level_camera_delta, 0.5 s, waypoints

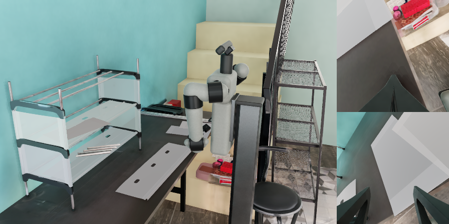R 290 859 2144, -87 44 22, 49 71 51, 52. L 191 930 1988, 22 64 74, 67 44 -59, 0. Camera 943, 0 34 94, 100 0 0

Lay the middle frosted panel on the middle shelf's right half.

R563523470471532530506 L500500500
